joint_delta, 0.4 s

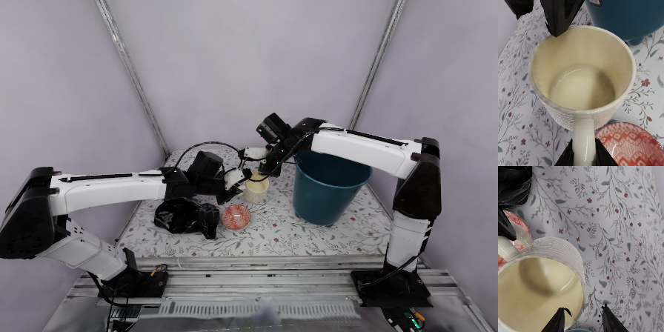R joints 52 108 106 -54 5 -32, 306 -27 231, 41 38 -83, 91 -22 35, 34. L joints -52 85 58 -14 0 25, 256 64 179, 46 -60 -65, -89 -33 -32, 16. Camera -168 1 650, 76 3 -64, 1 -100 -4

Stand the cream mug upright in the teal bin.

R492529484543497494501 L500500500500500500484
